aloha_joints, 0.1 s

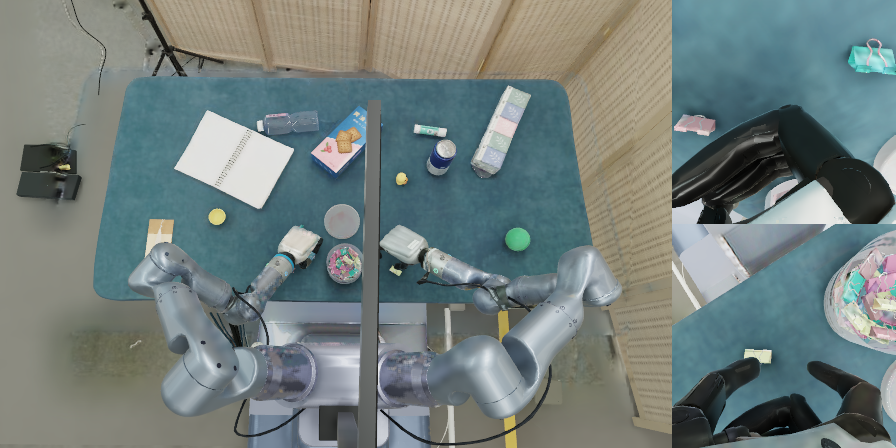R joints 39 -74 3 -103 -84 38 -16, 275 -110 74, -28 17 -95, 50 87 1, 38, tips -3 101 112, -21 133 132, -26 79 87, -42 75 79, -59 69 77. L joints -47 -98 3 -101 39 64 43, 296 94 9, -17 -26 -95, 85 -53 0, 19, tips 1 94 114, 21 115 144, 30 69 105, 44 68 91, 58 62 77. Camera 23 19 1207, 29 1 -96, 3 -100 0
[-0.820, -1.711, 0.050, -1.770, 0.683, 1.113, 0.758, 0.18, 0.001, 0.094, 0.114, 0.021, 0.115, 0.144, 0.030, 0.069, 0.105, 0.044, 0.068, 0.091, 0.058, 0.062, 0.077, 0.672, -1.300, 0.051, -1.794, -1.474, 0.656, -0.286, 0.38, -0.003, 0.101, 0.112, -0.021, 0.133, 0.132, -0.026, 0.079, 0.087, -0.042, 0.075, 0.079, -0.059, 0.069, 0.077]

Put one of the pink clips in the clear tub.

[-0.866, -1.618, 0.027, -1.912, 0.632, 1.131, 0.805, 0.00, 0.001, 0.094, 0.114, 0.021, 0.115, 0.144, 0.030, 0.069, 0.105, 0.044, 0.068, 0.091, 0.058, 0.062, 0.077, 0.649, -1.326, -0.028, -1.632, -1.733, 0.717, -0.078, 0.45, -0.003, 0.101, 0.112, -0.021, 0.133, 0.132, -0.026, 0.079, 0.087, -0.042, 0.075, 0.079, -0.059, 0.069, 0.077]
